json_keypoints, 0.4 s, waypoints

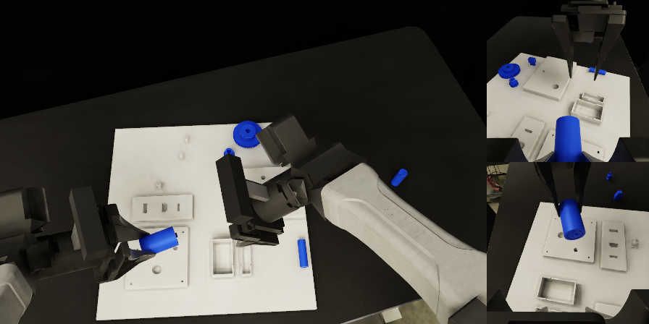R 344 -58 95, 4 74 -67, 99 -9 -5, 45. L 362 99 103, 8 -89 -45, -100 -9 1, 30. Camera 146 -5 777, 42 -12 -90, -29 -96 0
{"right": {"points": [339.4, -146.9, 174.9, 311.9, -54.5, 96.3, 376.6, -60.7, 93.4]}, "left": {"points": [352.7, 206.0, 156.9, 337.6, 96.9, 103.1, 387.1, 101.6, 102.6]}}

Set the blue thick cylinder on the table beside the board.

{"right": {"points": [261.5, -164.1, 182.3, 289.9, -70.9, 105.2, 341.6, -109.2, 104.9]}, "left": {"points": [319.3, 329.2, 149.6, 354.6, 226.2, 95.5, 388.1, 245.1, 95.2]}}
